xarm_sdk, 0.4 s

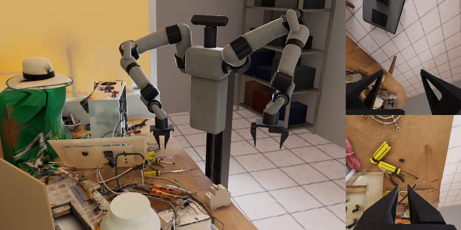R 351 -35 83, 5 5 -100, -66 76 1, 20. L 239 392 170, 0 0 -100, -37 93 0, 89. Base. Camera 1388 789 713, -76 -56 -34, -59 80 0
right.set_servo_cartesian([351.2, -34.7, 83.1, 179.4, 4.1, -139.1])
right.set_gripper_position(185)
left.set_servo_cartesian([239.2, 391.8, 170.3, 179.8, 0.1, -158.1])
left.set_gripper_position(841)
base.move(0.0, 0.0, 0.0)

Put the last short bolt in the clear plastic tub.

right.set_servo_cartesian([402.4, 57.5, 76.0, 180.1, 8.6, -117.2])
right.set_gripper_position(241)
left.set_servo_cartesian([239.1, 391.7, 170.5, 179.9, 0.0, -158.1])
